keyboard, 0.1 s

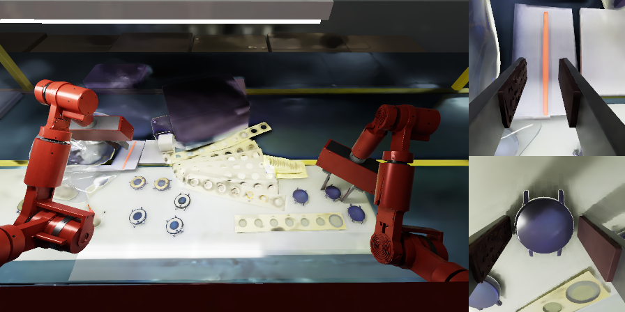R 311 603 354, 0 100 0, 79 0 -61, 57. L -374 553 498, 0 93 36, 100 0 -1, 27. Base. Head 0 50. Camera 617, 0 77 64, 100 0 0

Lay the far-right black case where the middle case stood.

R> a1 r6 s1 x1 L> x1
